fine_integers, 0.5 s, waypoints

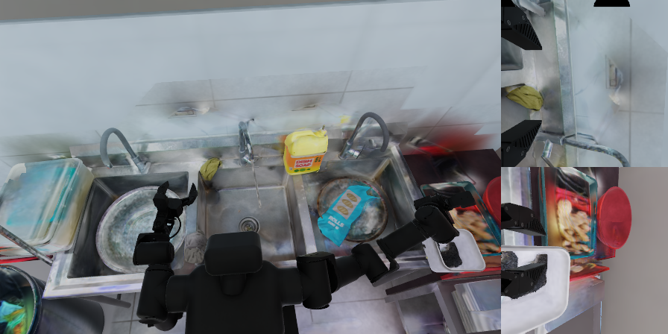R 203 -906 165, -12 -70 -71, -99 8 9, 49. L 481 224 231, 96 -16 -25, -17 -99 -1, 108. Camera -118 -50 1254, 53 -3 -84, -8 -100 -2
20311,-90650,16463,16857,-17662,6062,4894,48141,22440,23100,23998,-2073,18625,10780

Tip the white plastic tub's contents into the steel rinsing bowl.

20040,-91593,11106,16891,-17632,5935,4865,48141,22440,23100,23998,-2073,18625,10780
